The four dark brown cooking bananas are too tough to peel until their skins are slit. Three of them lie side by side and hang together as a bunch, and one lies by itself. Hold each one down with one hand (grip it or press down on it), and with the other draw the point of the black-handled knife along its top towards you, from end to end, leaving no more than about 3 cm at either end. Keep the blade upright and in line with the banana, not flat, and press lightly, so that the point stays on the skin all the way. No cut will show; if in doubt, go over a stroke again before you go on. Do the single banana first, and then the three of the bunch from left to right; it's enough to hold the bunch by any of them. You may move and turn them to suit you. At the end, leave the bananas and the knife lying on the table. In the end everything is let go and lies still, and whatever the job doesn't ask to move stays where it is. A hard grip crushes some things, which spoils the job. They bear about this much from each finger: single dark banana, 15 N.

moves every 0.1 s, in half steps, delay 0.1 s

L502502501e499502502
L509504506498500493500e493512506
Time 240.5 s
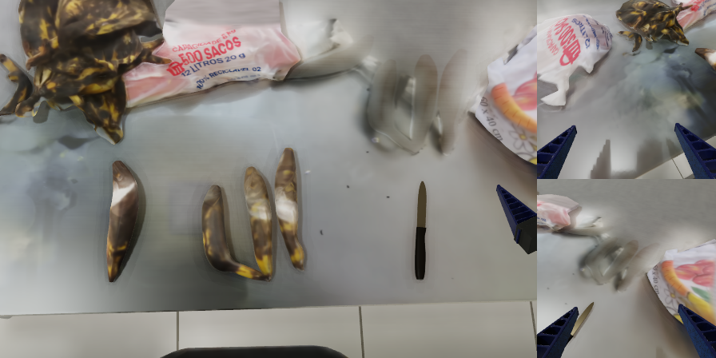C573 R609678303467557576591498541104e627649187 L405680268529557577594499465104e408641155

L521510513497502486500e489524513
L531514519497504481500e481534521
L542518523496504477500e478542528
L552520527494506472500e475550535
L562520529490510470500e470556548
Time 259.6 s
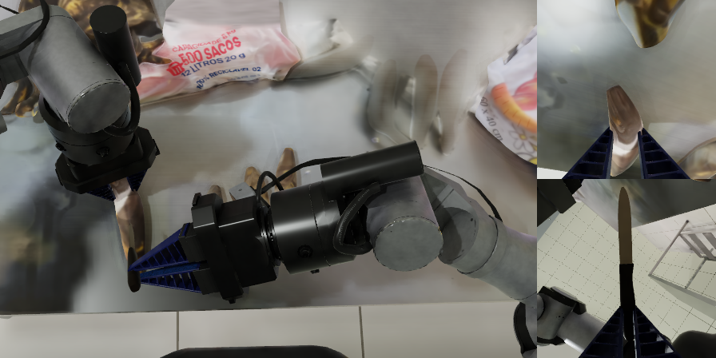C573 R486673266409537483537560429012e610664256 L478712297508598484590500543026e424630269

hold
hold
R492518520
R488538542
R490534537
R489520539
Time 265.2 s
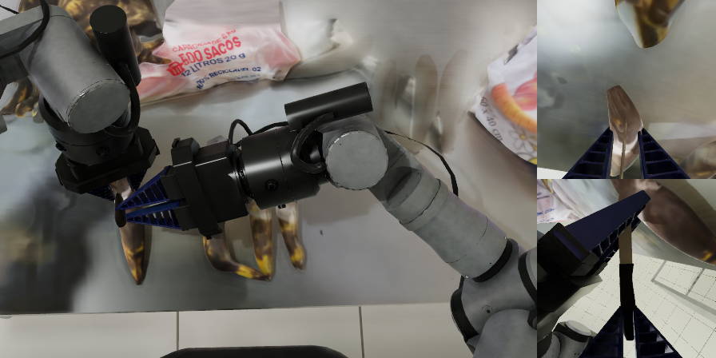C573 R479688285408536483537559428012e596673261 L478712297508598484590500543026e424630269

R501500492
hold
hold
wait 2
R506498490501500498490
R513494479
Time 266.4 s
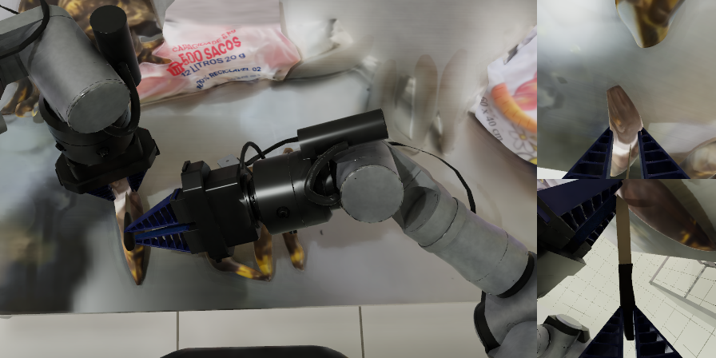C573 R483687277409537484537560429012e603671257 L478712297508598484590500543026e424630269

R507498472502502501490
R507500471
R506500468
R505502472
R503502471503500499490
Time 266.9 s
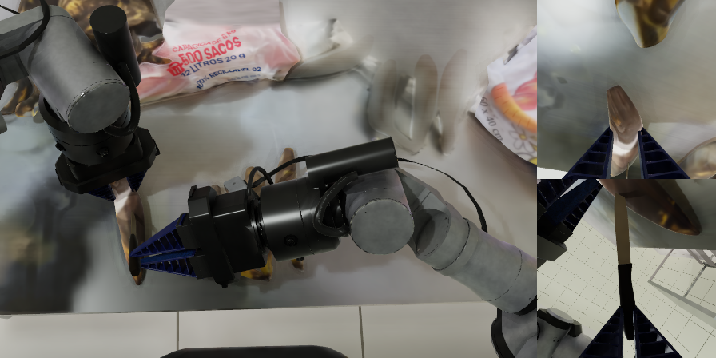C573 R485687270408537485536561429012e608671253 L478712297508598484590500543026e424630269

R503502471
R503502471
R504504474
R505504472
R504506469
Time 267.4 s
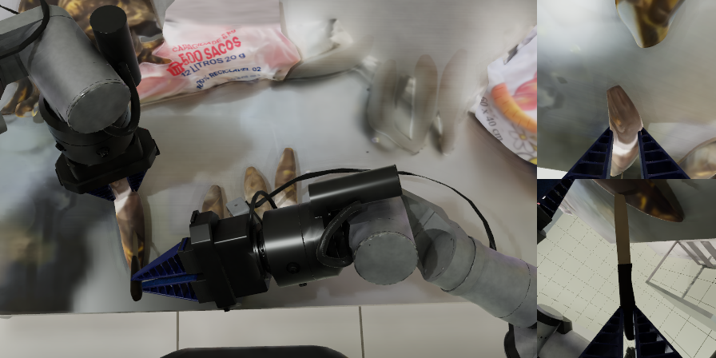C573 R486688263409538486537561430012e611670250 L478712297508598484590500543026e424630269

R502506468502500501490
R502508468
R500510468
R500506483
R501506486
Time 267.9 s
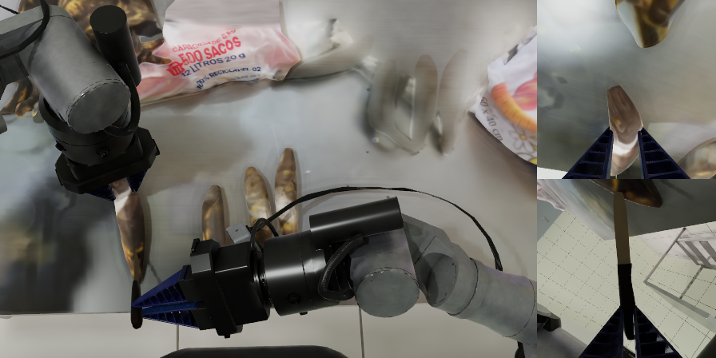C573 R486690256409538486537562430012e613670246 L478712297508598484590500543026e424630269

R501508486503502499490
R502508484
R502504490
R500502494
R500500500
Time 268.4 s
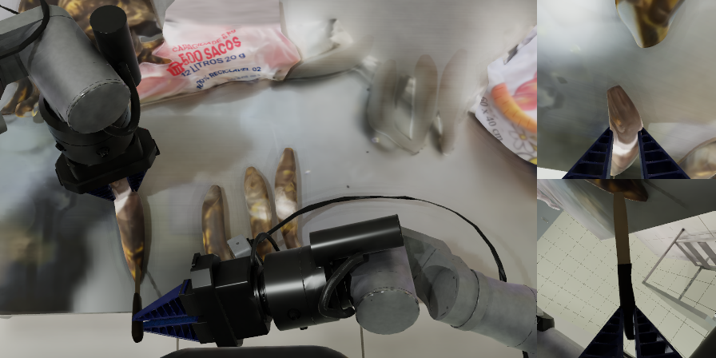C573 R486691253409539487536562431012e615670245 L478712297508598484590500543026e424630269

R500500500
hold
hold
R500468506
R499436508
R494440536499498502490
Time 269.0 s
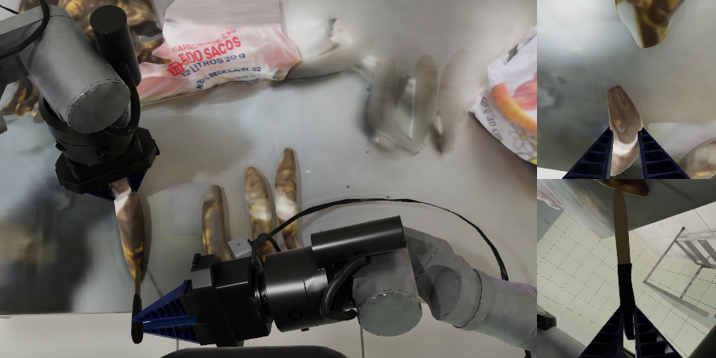C573 R486685253409539487536561430012e614669247 L478712297508598484590500543026e424630269

R494466560495496502490
R496484554
R493494555496500500490
R491498565494498500490
R492498557
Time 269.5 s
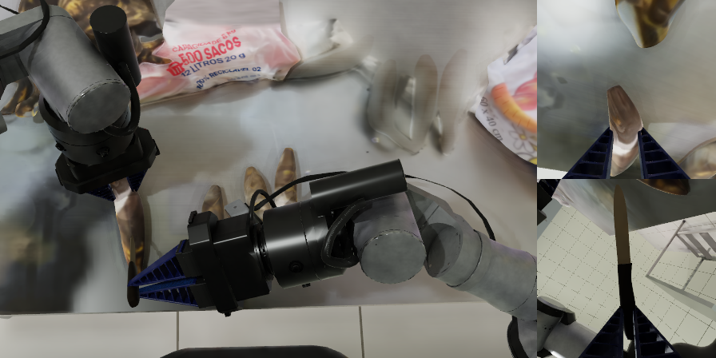C573 R485681266409537481538557427012e609668254 L478712297508598484590500543026e424630269

R490500552
R488502551499500502490
R488502551
R494500532
R492502525
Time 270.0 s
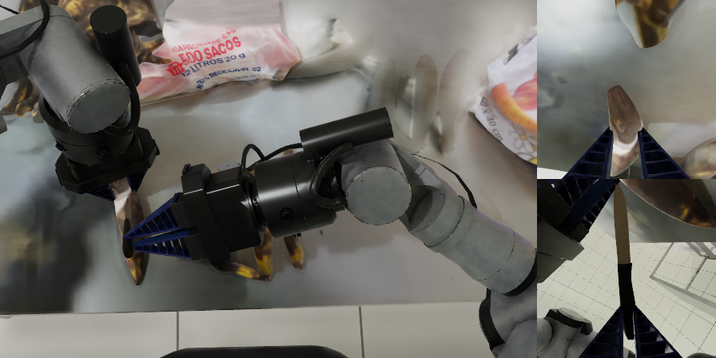C573 R483682277409537482538556426012e603670259 L478712297508598484590500543026e424630269

R490506524
R489508522
R491506518
R492504514
R495502513
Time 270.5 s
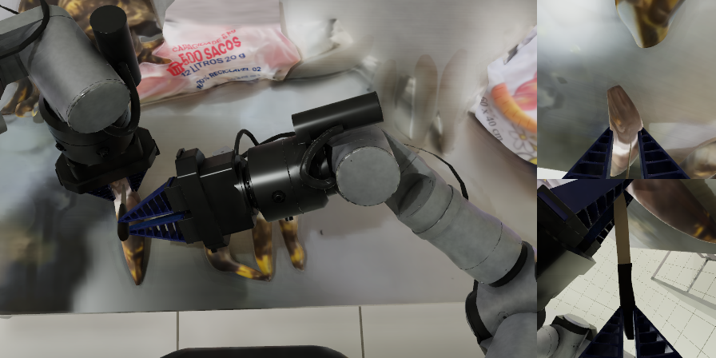C573 R481684282409537482538556426012e599671261 L478712297508598484590500543026e424630269

R496502511
R496502511
R494502509
R494500509
R497500507
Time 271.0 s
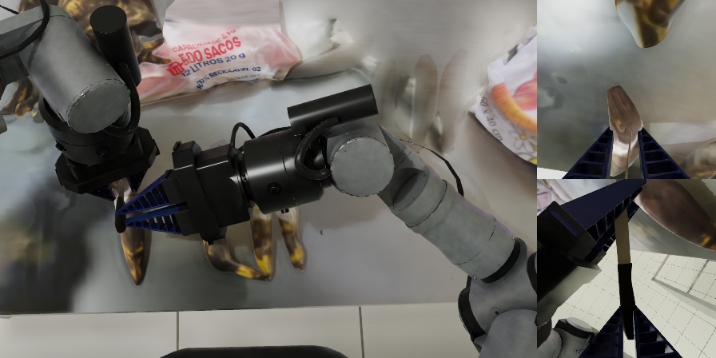C573 R480685284409537482538556426012e598671262 L478712297508598484590500543026e424630269

R498498506
hold
hold
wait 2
R500502500499500502490
R498506499
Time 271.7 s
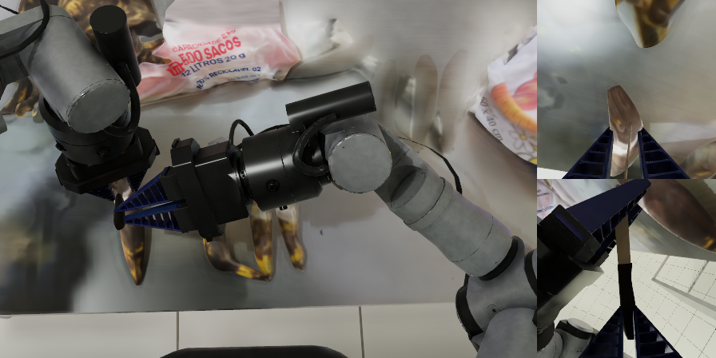C573 R479685284409536482537557427012e597671262 L478712297508598484590500543026e424630269

R500510500
R500508500497500501490
R499510502
R500510500
R500508500
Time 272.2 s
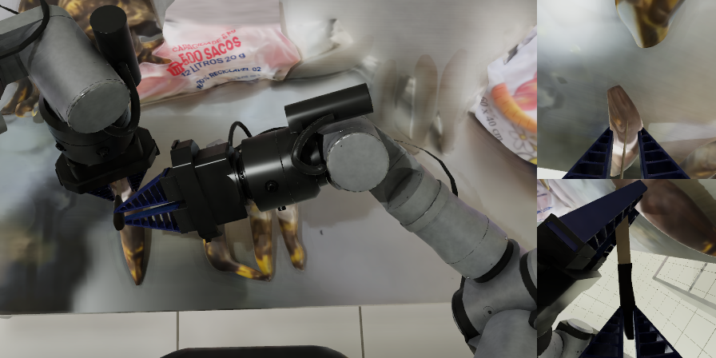C573 R479687284408535481537556426012e596673261 L478712297508598484590500543026e424630269

R500504500
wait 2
R501504498
R503504499
R501504498
hold
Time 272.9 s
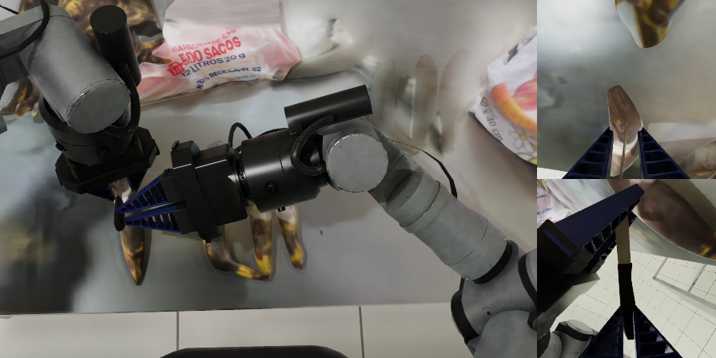C573 R479688284408535481537556426012e597673261 L478712297508598484590500543026e424630269

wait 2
R507498488
R513494479502500501490
R515492474
R513492473
R511492472
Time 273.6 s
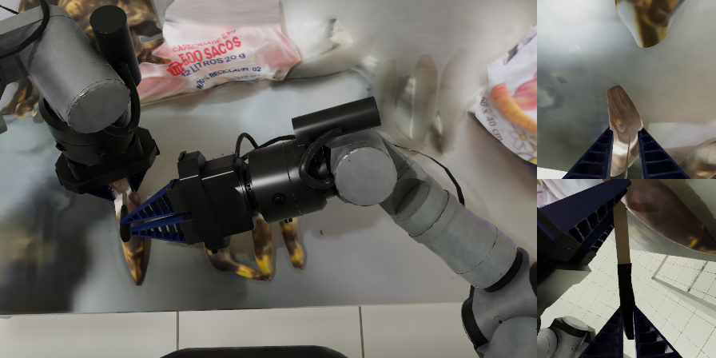C573 R482687280408535482537557426012e600673258 L478712297508598484590500543026e424630269

R511494472501500498490
R509496471
R507498471
R506500468500500500490
R504502467
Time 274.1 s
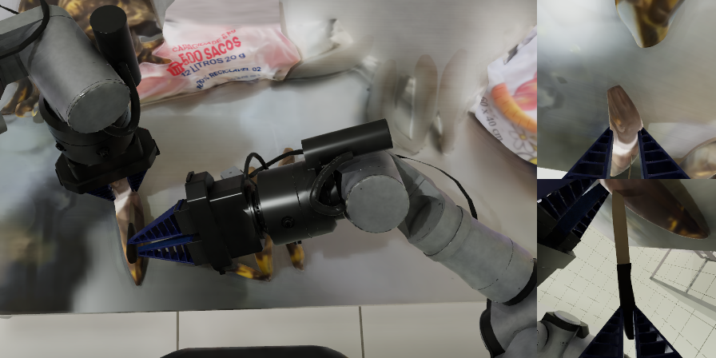C573 R484686273408536483537557427012e605672255 L478712297508598484590500543026e424630269

R504502469
R504502469502500501490
R504504469
R504504469
R504504469
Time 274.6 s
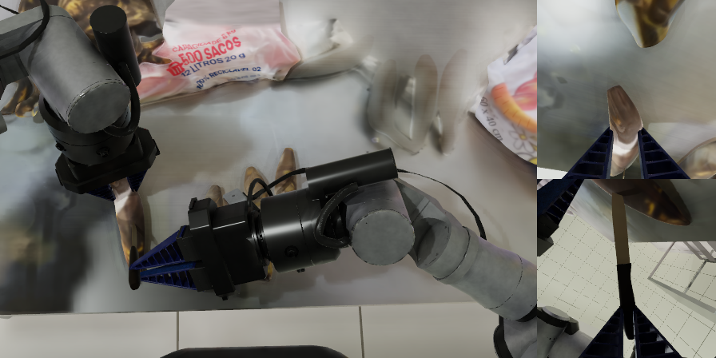C573 R485687266408536483536559428012e609672251 L478712297508598484590500543026e424630269

R504504469
R504506469
R502506467500500500490
R501508466
R501510466
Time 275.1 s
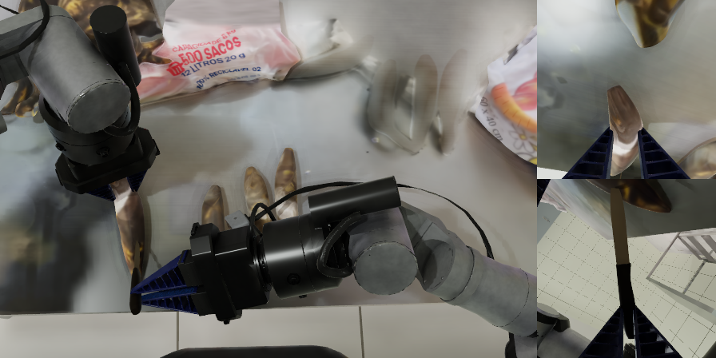C573 R486689259408536484536559428012e612672248 L478712297508598484590500543026e424630269

R501506481
R502506484501500498490
R502508484
R501508481
R500504489
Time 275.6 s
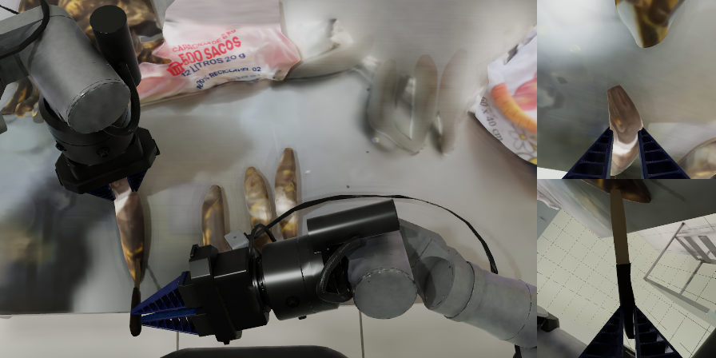C573 R486691254409537484537560429012e613672246 L478712297508598484590500543026e424630269

R501504492
R503504493
R502504490
R501504492
R501504492
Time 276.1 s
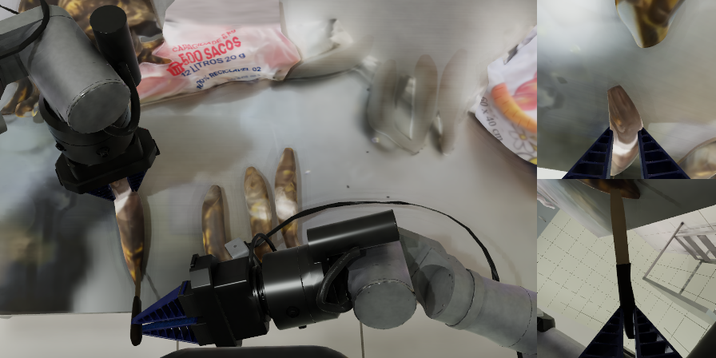C573 R486692252409537484537559428012e614672244 L478712297508598484590500543026e424630269

R501504492
R502502494
hold
hold
R500500500
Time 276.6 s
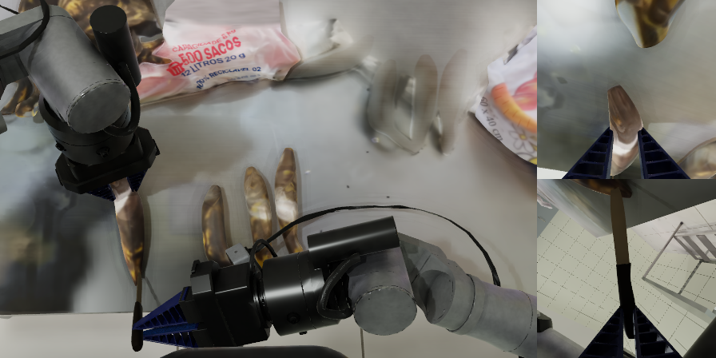C573 R487693251409537484537559428012e614672243 L478712297508598484590500543026e424630269

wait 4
L500500500500500500524
L500500500500500500524
L500500500500500500515
hold
hold
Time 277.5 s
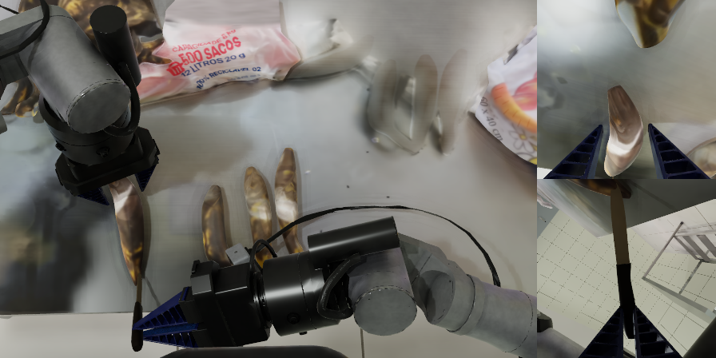C573 R487693251409537484537559428012e614671244 L478712297508598484590500543049e424629269

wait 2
R500468500 L500470500
R500434500 L500440500
R499416502 L501424503
R500418500 L501426503
R500452500 L501456503
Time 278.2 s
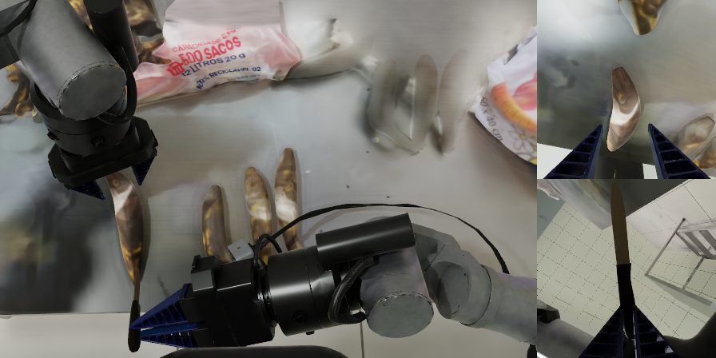C573 R487678251409537484536558427012e615666247 L478699297508598483590500543049e424625268

R498486499 L501484503
hold
hold
L509500504502502501500e507500503
L541502521509510499500e531506514
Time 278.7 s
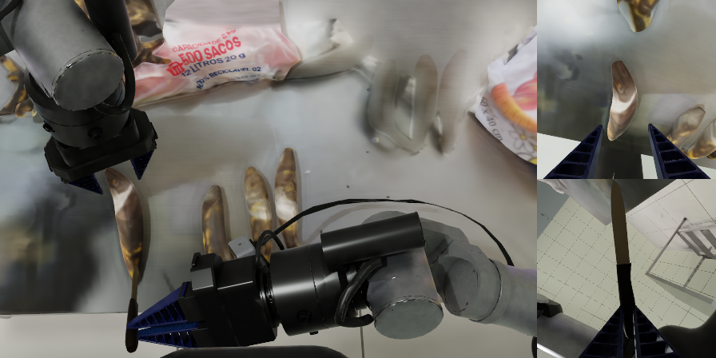C573 R486676251409537484537559428012e615664249 L478697298508598484590500543049e428624269

L585504540517524496500e562514527
L625502547523534492500e588518533
L652502545525536491500e606522531
L666502531523538490500e616526522
L665502513521536489500e615526513
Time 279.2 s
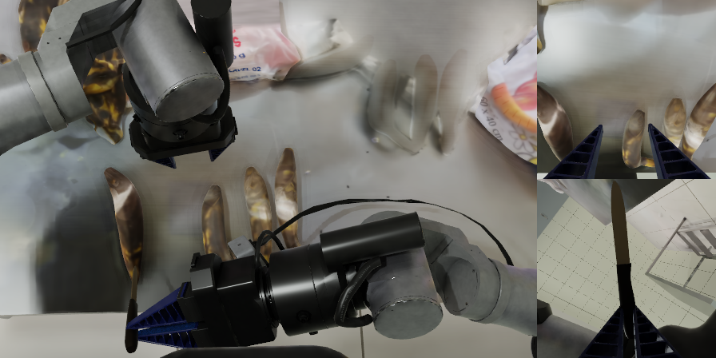C573 R486676251409537484537559428012e615664249 L510699308511599501598489514049e446628274

L647502502519530490500e601522501
L617502492514524493500e581518496
L572502492507514494500e549512496
L529500498503506497500e518504498
L506498502
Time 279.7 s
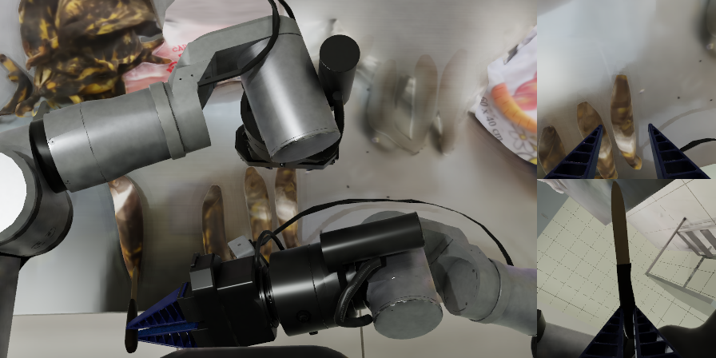C573 R486676251409537484537559428012e615664249 L534699307518598508598483495049e464632275

hold
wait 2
L503512499500500500494
L503520497500500500494
L500528496497500501491
L500524496498500499494
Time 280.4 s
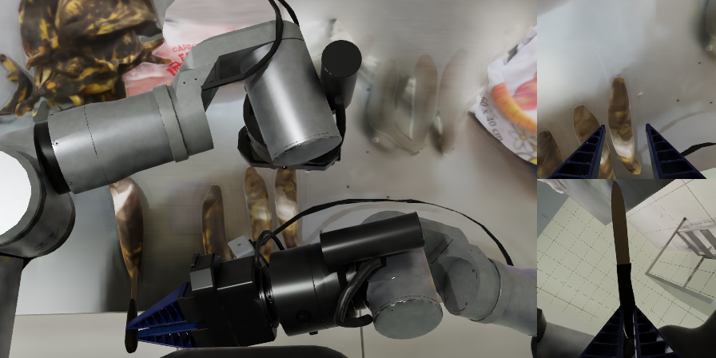C573 R486676251409537484537559428012e615664249 L535702307518598509598483495042e465633275

L501522498
L499520497
L499518497
L500516496
L501516498
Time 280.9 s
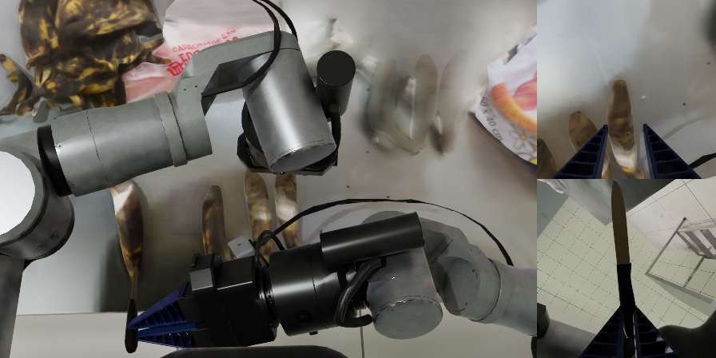C573 R486676251409537484537559428012e615664249 L535706307518598509598482495039e464636275

L501516498
L498514499
L498512499
L498512499
L499512497
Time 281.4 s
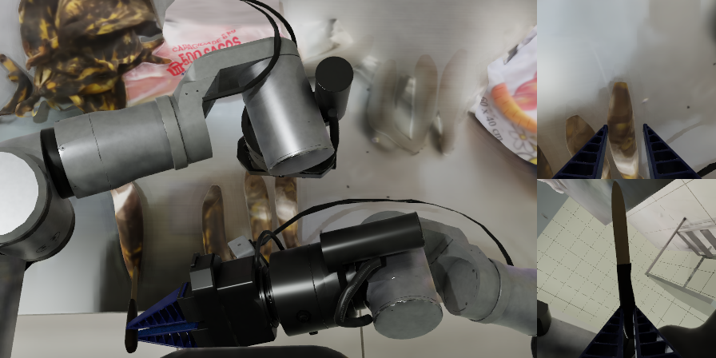C573 R486676251409537484537559428012e615664249 L535708307518598509598482495039e464637275

L499512497
L501510498e503494499
L500510500e503494499
L497506503
L497508501
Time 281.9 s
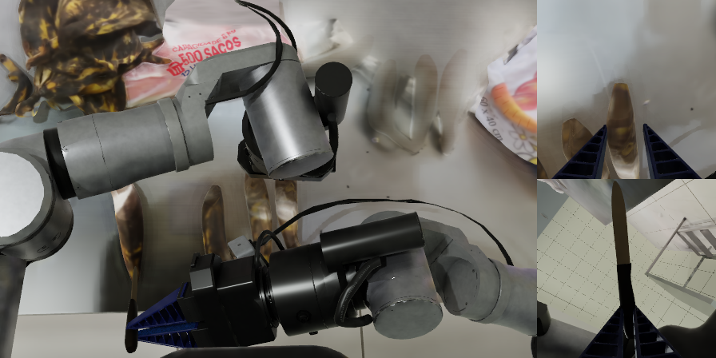C573 R486676251409537484537559428012e615664249 L535710306518598508598482495039e465637275

L497510501
L498510499
L498510499
L498510499
L498510499
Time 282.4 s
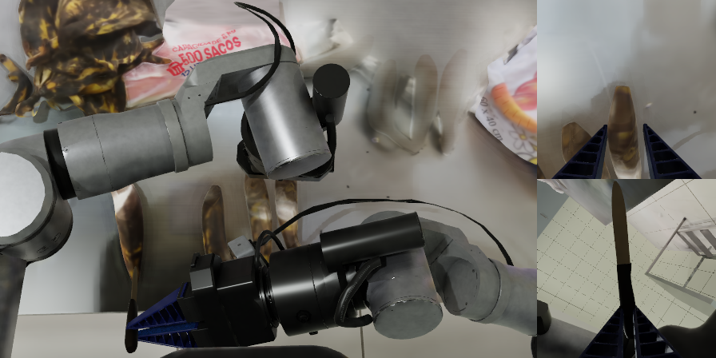C573 R486676251409537484537559428012e615664249 L535712307518598509598482495039e465637275

L499506497
L499504497
hold
hold
hold
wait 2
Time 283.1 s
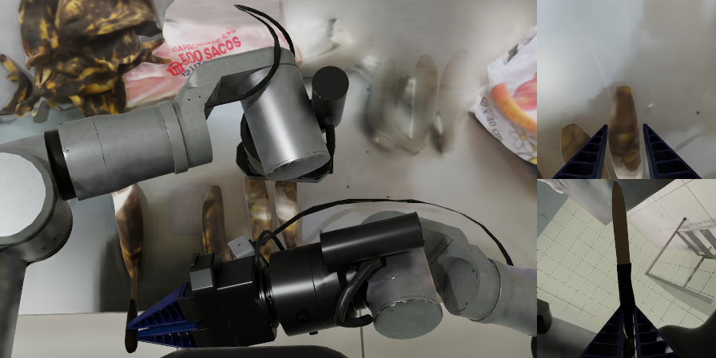C573 R486676251409537484537559428012e615664249 L535713306518598508598482495039e464638275

L499500502500500500494
L499500502500500500494
L499500502500500500487
L500500500500500500487
L500500500500500500487
L500500500500500500487
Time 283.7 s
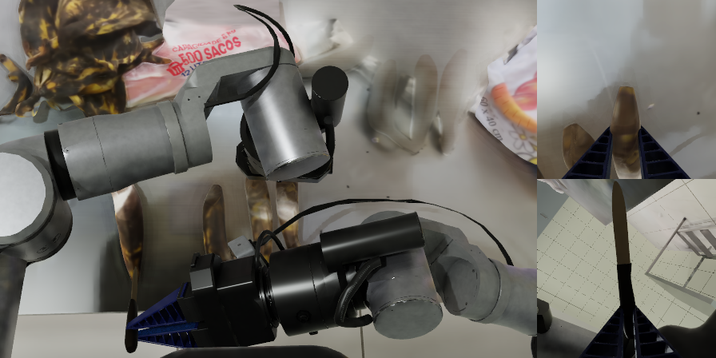C573 R486676251409537484537559428012e615664249 L535713306518598508598482495024e464638275

L500500500500500500489
L500500500500500500491
L500500500500500500494
L500500500500500500494
L488500497494494500504
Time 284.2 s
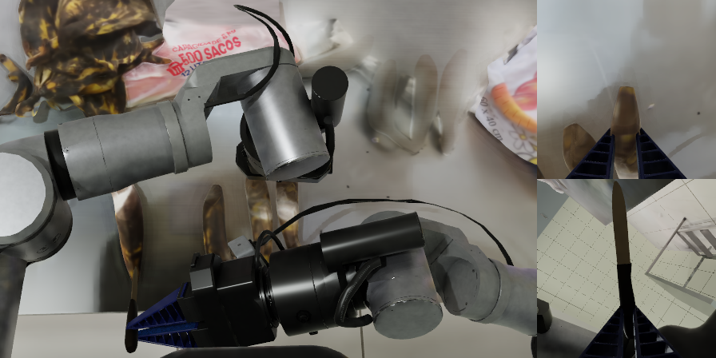C573 R486676251409537484537559428012e615664249 L535713306518598508598482495021e464638275

L478500496487488499500
L474500494487486499500
L476500495486488499500
L478500491483490500500
L481500495483490500500
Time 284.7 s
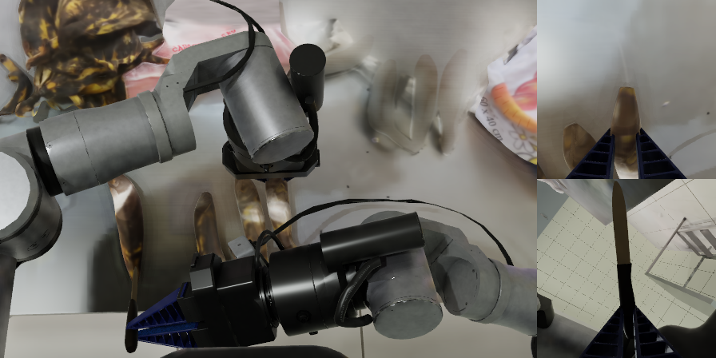C573 R486676251409537484537559428012e615664249 L530713305519598499598481507021e461639276

L483500495487492499500
L484500496487494499500
L485500494487494499500
L489500496488494497500
L490500494490494498500
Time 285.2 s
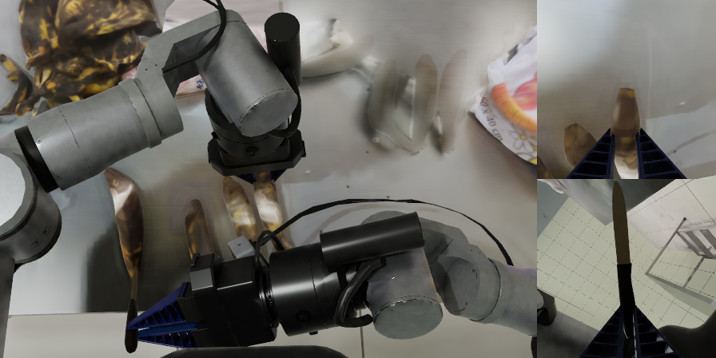C573 R486676251409537484537559428012e615664249 L526713304520597489597481514021e461640276

L488500497491494501500
L489500496491496501500
L493500495492496499500
L495500496
L493498497498496499500
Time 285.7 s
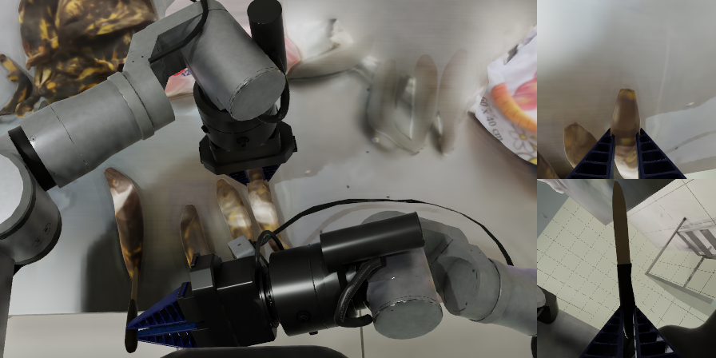C573 R486676251409537484537559428012e615664249 L524713304521596484596482519021e460641276

L493498497
L493500495500496500500
L495500496502496501500
L493500495501496503500
L493500495
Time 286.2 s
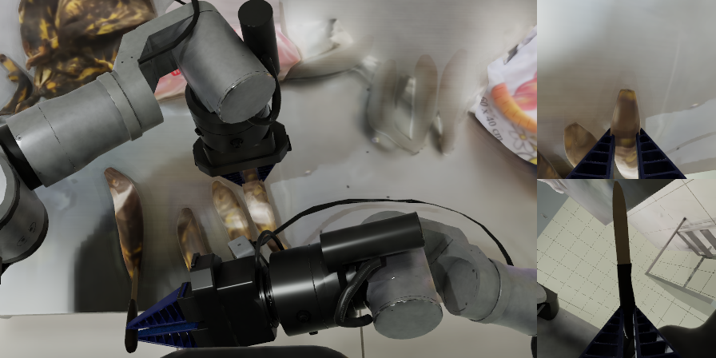C573 R486676251409537484537559428012e615664249 L522713304521597486596482523021e456641276

L493500495500496500500
L493500497
L493500497500496500500
L494500498
L497500497
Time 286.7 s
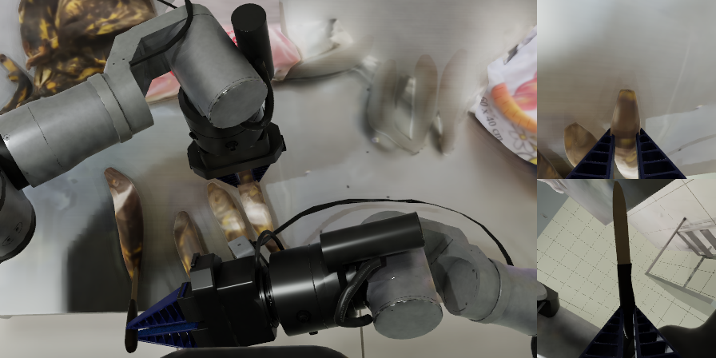C573 R486676251409537484537559428012e615664249 L521712303522597487595482527021e454641276

hold
hold
hold
L500502500505500509500
L500502500511500515500
L501500498509502510500
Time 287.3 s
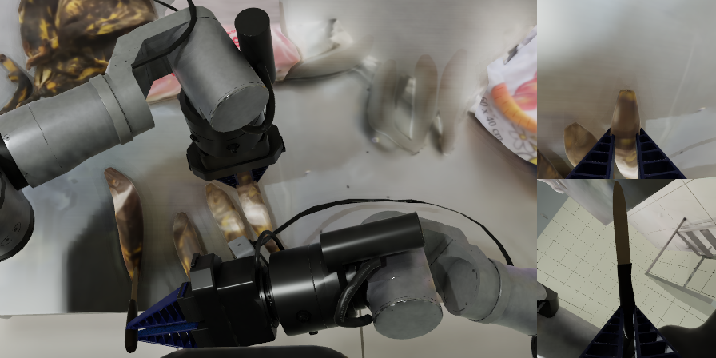C573 R486676251409537484537559428012e615664249 L520713303517598491595486527021e454640276

hold
hold
hold
hold
R525504518497500501490
R549510534497500503490
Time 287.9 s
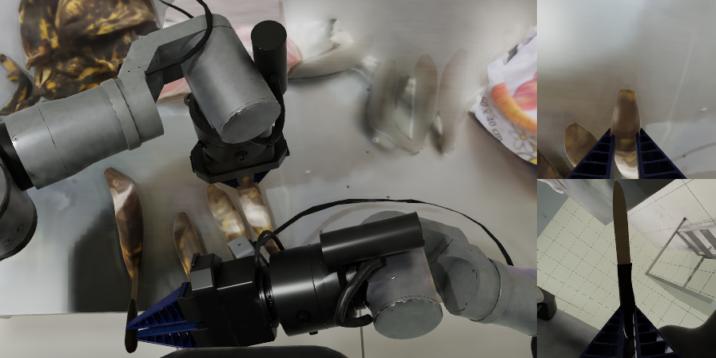C573 R488676251409536482537559428012e616664248 L520713303516598492596487526021e455639276

R543512538495504502490
R541512538495504502490
R550514541496504505490
R542512536497504503490
R534518539496504500490
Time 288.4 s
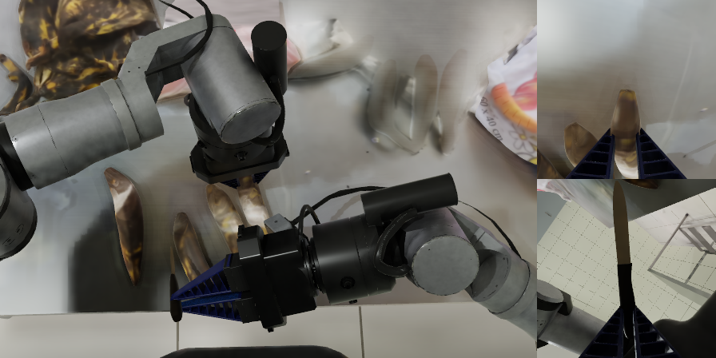C573 R500679260407533483534557425012e620666240 L520713303516598492596487526021e455639276

R531520542497504501490
R528520543497504503490
R516510524
R505512521
R499516519500502500490
